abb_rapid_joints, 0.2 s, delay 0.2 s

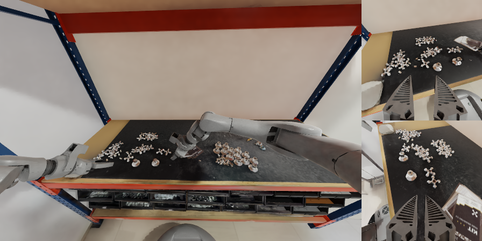R joints 17 -31 -82 -102 71 -61 -4, 519 98 79, 22 44 -87, 92 -39 4, 22. L joints 86 42 -48 -123 -20 63 -49, 428 494 136, 62 -17 -76, -26 -97 0, 75. Base. Camera 59 26 664, 85 3 -53, 2 -100 -2
T_ROB_R: MoveAbsJ [16.5,-30.8,-81.5,-101.5,71.1,-60.7,-4.4], vmax, fine, tool0;
T_ROB_R: g_MoveTo 21.6;
T_ROB_L: MoveAbsJ [85.6,41.9,-48.3,-122.8,-20.4,62.8,-48.7], vmax, fine, tool0;
T_ROB_L: g_MoveTo 75.5;
Set_base [0.0,0.0,0.0];

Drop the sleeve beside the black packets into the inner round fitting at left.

T_ROB_R: MoveAbsJ [31.5,-27.0,-95.1,-90.5,60.9,-68.5,21.0], vmax, fine, tool0;
T_ROB_R: g_MoveTo 22.6;
